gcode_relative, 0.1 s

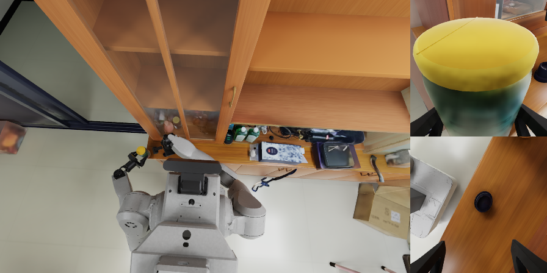R 365 239 73, -11 23 -97, 89 47 1, 65. L 343 424 22, 80 -55 -26, -57 -82 0, 67. Camera 51 -44 1274, 34 2 -94, 6 -100 0

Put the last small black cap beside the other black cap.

T1 G91 G1 X2.5 Y6.2 Z-7.0 A-0.2 B-0.1 C0.0 S66.4
T2 G91 G1 X0.0 Y0.0 Z0.0 A0.0 B0.0 C0.0 S26.4
